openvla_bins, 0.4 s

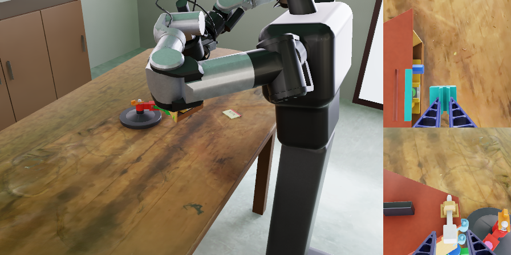R -44 -228 1444, -61 74 -30, -75 -41 51, 30. L 30 -132 1344, 25 53 81, 77 39 -49, 10. Camera 788, 0 -86 -51

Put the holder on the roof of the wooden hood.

128 128 128 128 128 128 75 124 122 134 127 131 131 0
